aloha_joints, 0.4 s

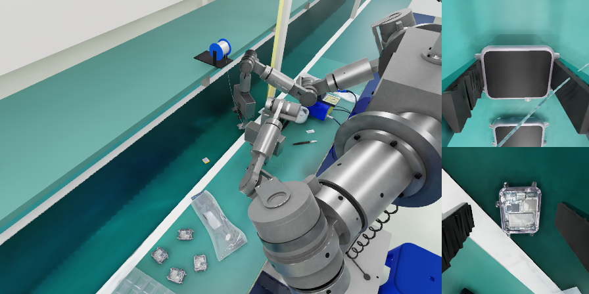R joints 144 -91 -95 -60 -3 116 -32, 517 -184 41, -1 0 -100, 78 -62 -1, 65. L joints 42 112 -27 -56 -32 105 12, 329 -32 16, 0 0 -100, -100 7 0, 48. Camera 23 741 904, 39 -59 -71, -83 -56 0
[0.734, 1.961, -0.480, -0.983, -0.556, 1.826, 0.215, 0.49, 2.510, -1.587, -1.665, -1.042, -0.056, 2.030, -0.556, 0.68]

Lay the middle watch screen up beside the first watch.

[0.735, 1.960, -0.480, -0.984, -0.556, 1.827, 0.215, 0.71, 2.510, -1.587, -1.665, -1.042, -0.056, 2.030, -0.556, 0.68]
